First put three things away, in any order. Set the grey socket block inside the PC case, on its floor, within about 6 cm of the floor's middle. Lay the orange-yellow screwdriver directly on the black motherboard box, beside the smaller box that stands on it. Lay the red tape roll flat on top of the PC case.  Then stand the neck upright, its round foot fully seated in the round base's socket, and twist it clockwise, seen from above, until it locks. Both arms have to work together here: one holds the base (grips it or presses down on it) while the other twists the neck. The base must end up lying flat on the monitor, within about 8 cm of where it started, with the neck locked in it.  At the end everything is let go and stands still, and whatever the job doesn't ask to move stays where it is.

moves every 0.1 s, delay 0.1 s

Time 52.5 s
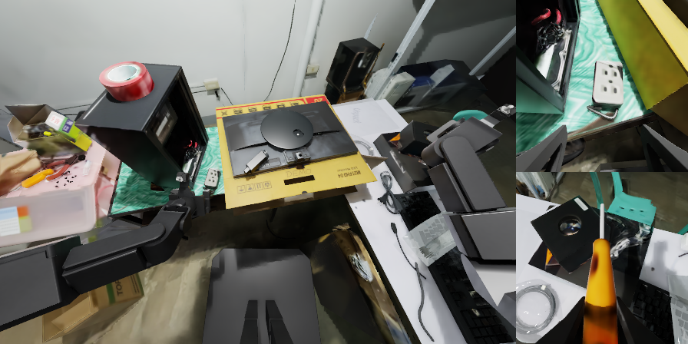C561 R644599332563568537550500414026e622581245 L451633309506564576600499493067e387575246

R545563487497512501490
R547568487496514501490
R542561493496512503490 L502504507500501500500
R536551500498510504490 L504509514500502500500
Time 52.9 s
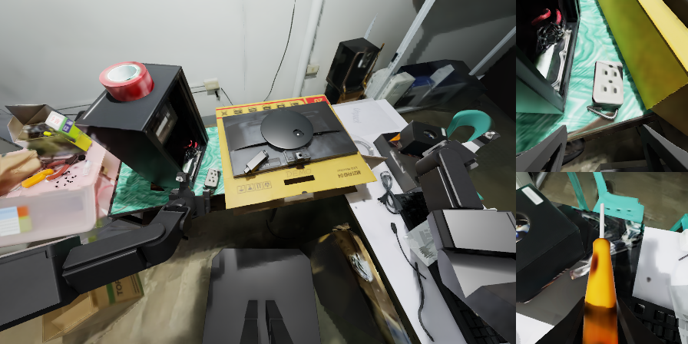C561 R662622330569567529540498408026e615587246 L451633309506564576600499493067e387575247

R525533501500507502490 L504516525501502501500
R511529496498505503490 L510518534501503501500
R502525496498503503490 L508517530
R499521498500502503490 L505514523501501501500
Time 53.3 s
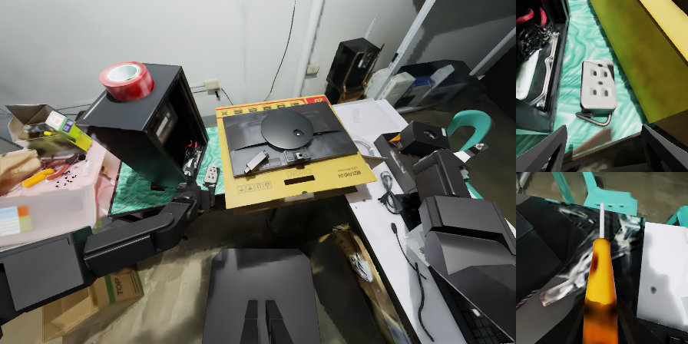C561 R671634330570567523534497406026e611588252 L453639318509564576599499489067e390576250

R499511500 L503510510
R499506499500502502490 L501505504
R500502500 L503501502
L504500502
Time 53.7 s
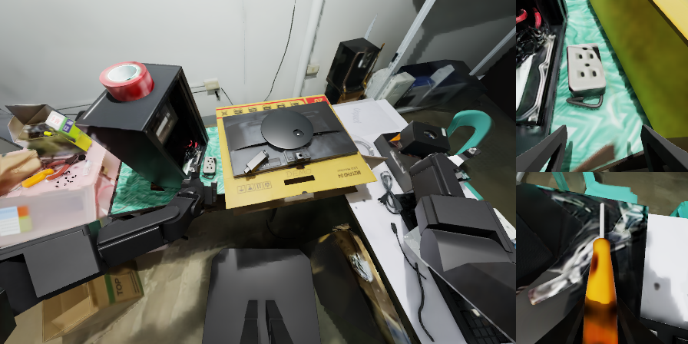C561 R671638330570568523534497406026e610589253 L453642322509564576599500488067e392578253

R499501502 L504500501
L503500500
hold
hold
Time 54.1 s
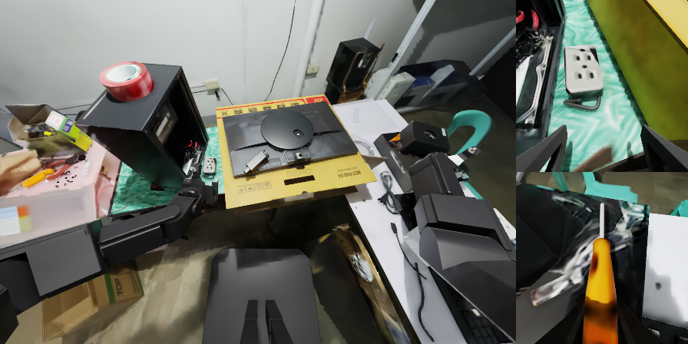C561 R671638330570568523533497406026e610588253 L454642322509564576599500488067e393578253

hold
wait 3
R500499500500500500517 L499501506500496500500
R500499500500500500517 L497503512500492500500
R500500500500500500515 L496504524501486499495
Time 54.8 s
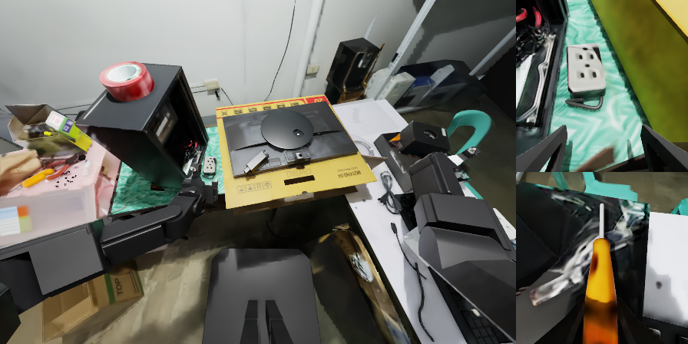C561 R671638330569568522533498406033e610589254 L454643323507564576600501491067e394579254

L492504534501481499495
R498492499 L492504536501485500500
R496484498 L493504532501492500500
R491464497 L488507527501495501500
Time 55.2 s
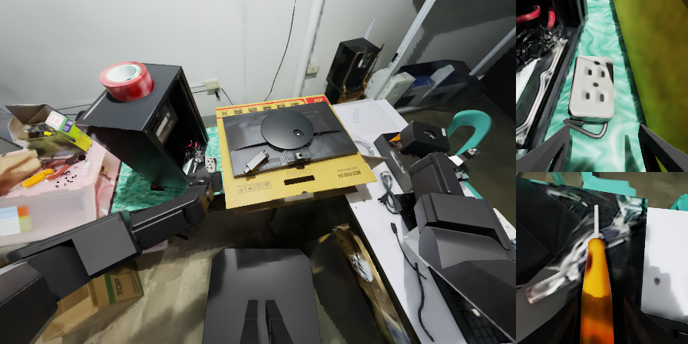C561 R670638330568571521531498405041e610588253 L453646333493565576600499509062e402585259

R487448495501497496500 L487508527501497501500
R484440490501496495500 L491510520
R481437487502496495500 L490515512
R483450493502495494500 L492519505
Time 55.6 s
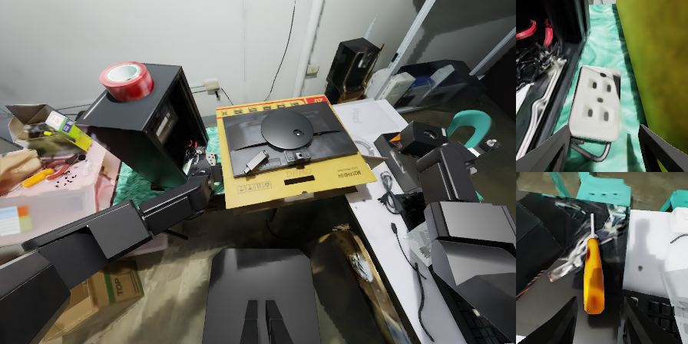C561 R663622325566572519529498404041e614587248 L452648344492562578599499510062e406585263

R488466496501496495500 L492521500497497501500
R492485498500497497500 L493518496497498501460e506507494
R498492498500497496500 L493516493496498501460e503506492
R500498497499498497500 L496515489496498500460
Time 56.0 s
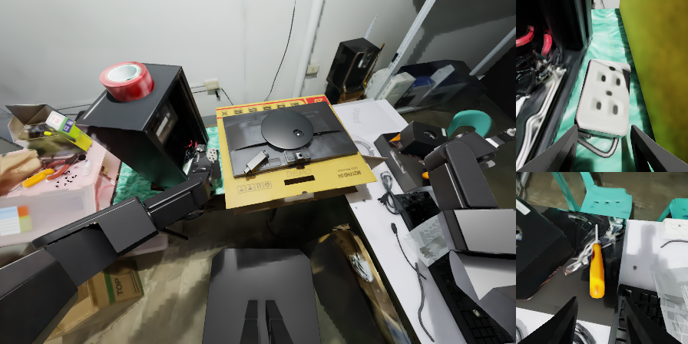C561 R659611324567570522531500405041e618584244 L450650347491562578599499512038e408586264

R500498497499498497500 L498508491498499500473
R500497497 L497502496500499500490
R500498497 L497501497
R501497498 L497502496
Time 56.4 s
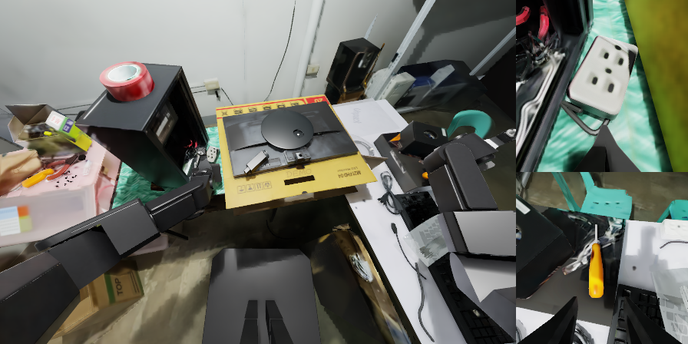C561 R659611324568570522532500405041e619584244 L450653345491564576599500512000e408587263

R501497499 L499501497
R500498500
hold
hold
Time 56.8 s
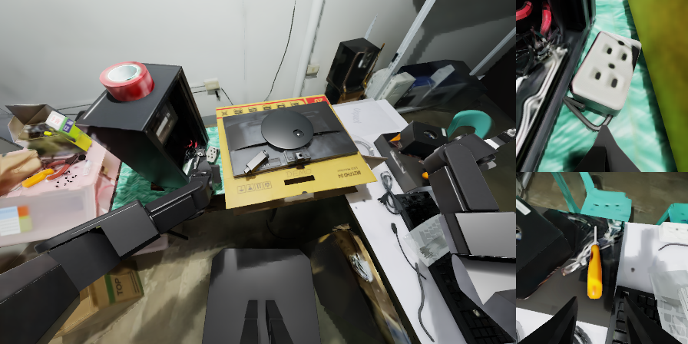C561 R659611324569569523532499405041e619584243 L450654344490564576599500513000e408588262

hold
L500494501499501500515
L499489504499501500515
L500481510500502500535
L497477514499503501525
L494477524500504502529
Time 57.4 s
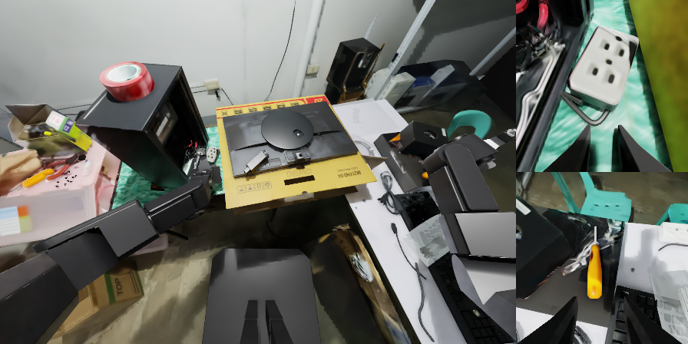C561 R659611324569569523533499405041e619584243 L450653344491568573599499512030e408587263

L494482527500505501518
L493491522498504502518
L487497517498502503511
L488499511499501503506
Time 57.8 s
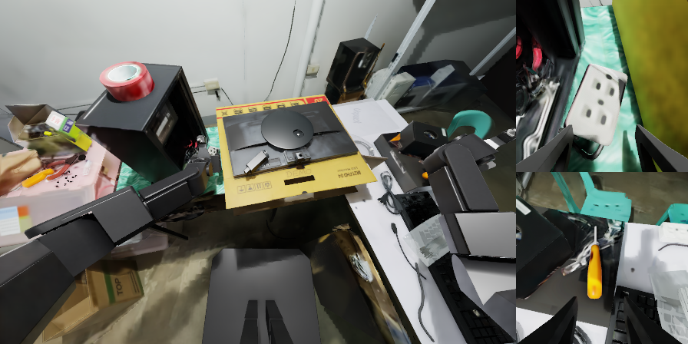C561 R659611324569569523533499405041e619584243 L451647352496569573600499506059e406583269

L490499505
L492499503
L493498503
L493498503
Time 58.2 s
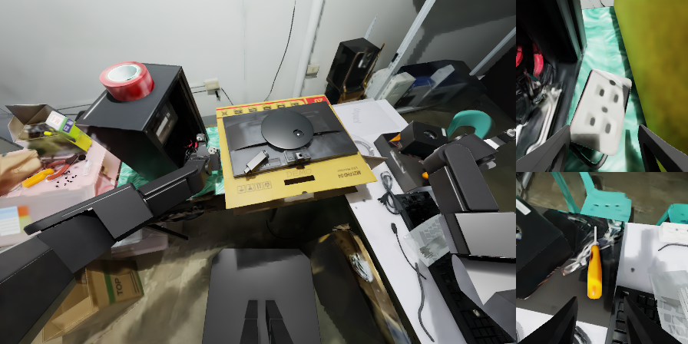C561 R659611324569569523533499405041e619584243 L450647353496569572600500506062e406582270

L493498503
L494498503
L497499502
hold
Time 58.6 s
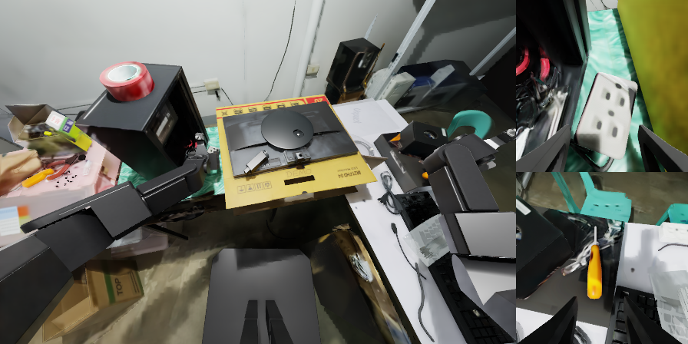C561 R659611324569569523533499405041e619584243 L448647354495569572600502506062e406581270

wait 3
L500503501
L500507501
L500511501
L502514500
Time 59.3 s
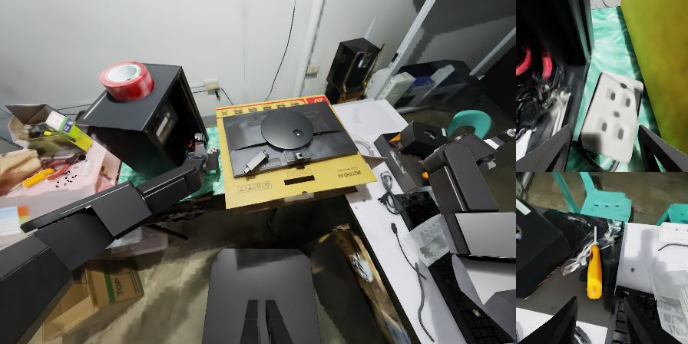C561 R659611324569569523533499405041e619584243 L447648355494569572600502506062e406581271

L504515499
L507515498
L508510498499500498460
L508507498499500498460
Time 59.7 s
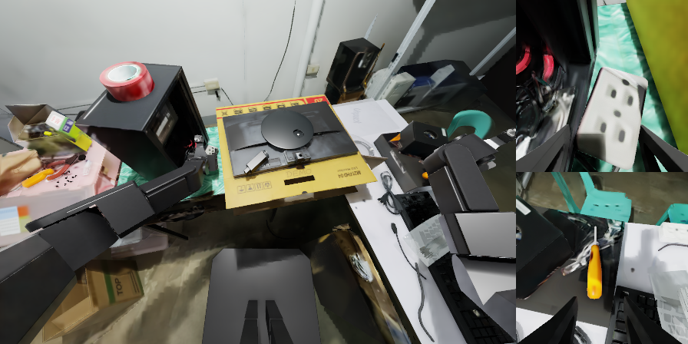C561 R659611324569569523533499405041e619584243 L445651356494568573600503506062e407581271

L508506497498499498460
L508506497498499498460
L509506497499500498460
L508506497
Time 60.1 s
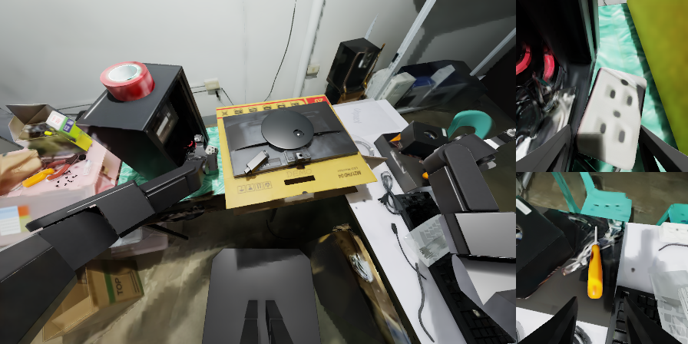C561 R659611324569569523533499405041e619584243 L445651356494568573600503506061e407581271

L509506497
L509506496
L509506496
L509506496498500499460
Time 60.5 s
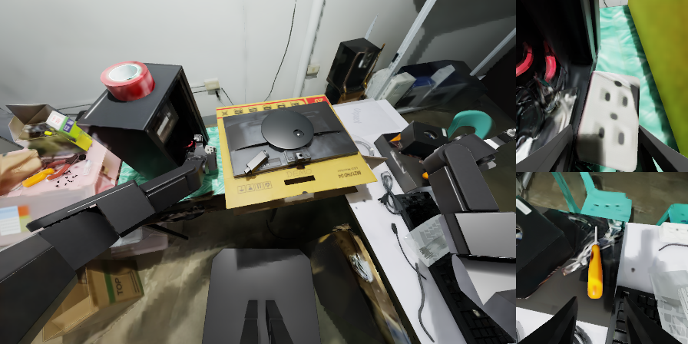C561 R659611324569569523533499405041e619584243 L445651357494568573600503506057e407581271

L509506496498500499460
L510506496499500499460
L509506496
L510506495
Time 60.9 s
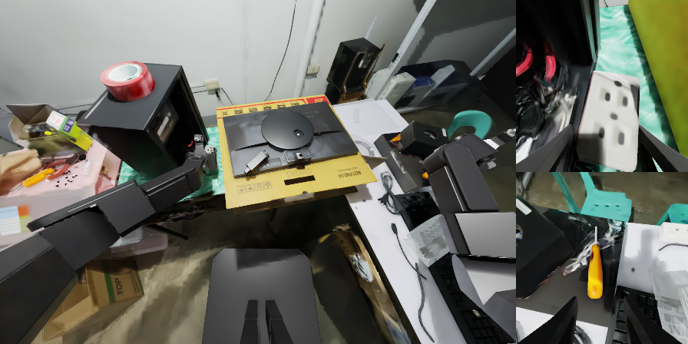C561 R659611324569569523533499405041e619584243 L445651357493568573600503507057e407581271

L508506495
L509506495
L508506495
L508506495
L507501496
L506497497
L506491497
L505487497
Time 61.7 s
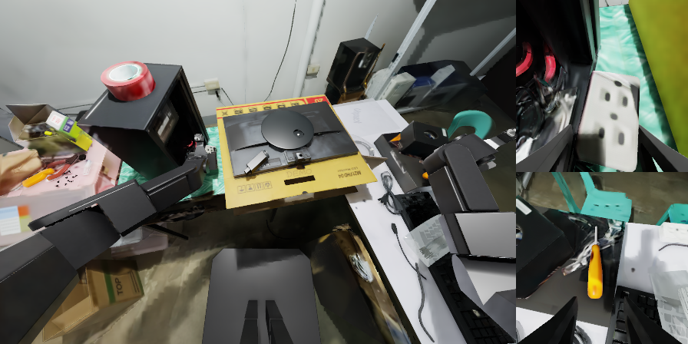C561 R659611324569569523533499405041e619584243 L445651357493569572600503507057e407581272

L506483497
L507481499501502498460
L501486500502502500460
L496491500502501501460
